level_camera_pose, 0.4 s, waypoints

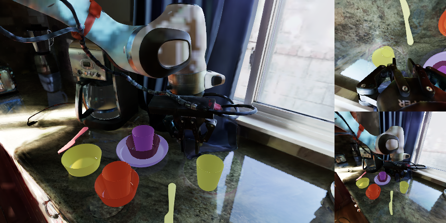R 68 347 447, 10 99 -4, -93 11 35, 35. Camera 481, 1 47 88, 100 -1 0
R517587362510599496407511535035

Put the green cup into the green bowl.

R522591364512599495407513535034
